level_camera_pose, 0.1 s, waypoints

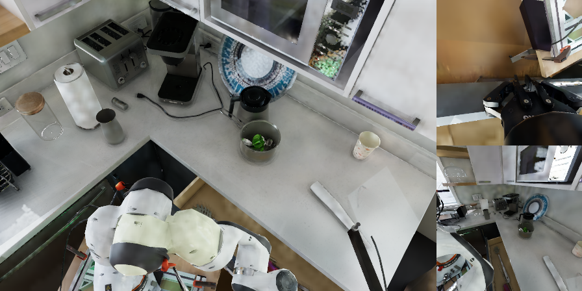R 115 1254 190, -21 98 4, -77 -19 61, 25. Camera 1176, 0 82 57, 100 0 0
R529813298479598504423481561025

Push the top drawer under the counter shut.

R544816310490599509424487563025
